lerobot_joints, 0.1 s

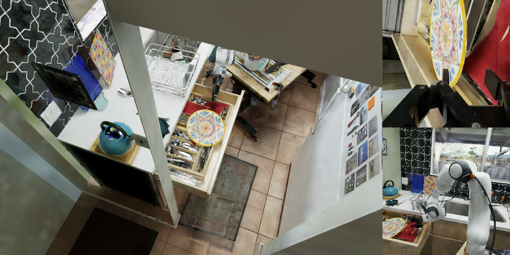R joints 11 8 -10 -146 135 136 97, 547 97 209, 72 50 -47, -25 -45 -86, 51. Camera 1392 833 1693, -34 -39 -86, -75 66 -1
{"j1.pos": 11.3, "j2.pos": 8.2, "j3.pos": -9.5, "j4.pos": -146.4, "j5.pos": 134.9, "j6.pos": 136.3, "j7.pos": 97.2, "grip.pos": 58}

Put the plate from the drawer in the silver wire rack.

{"j1.pos": 11.6, "j2.pos": 12.3, "j3.pos": -9.0, "j4.pos": -140.7, "j5.pos": 135.3, "j6.pos": 137.8, "j7.pos": 100.4, "grip.pos": 57}
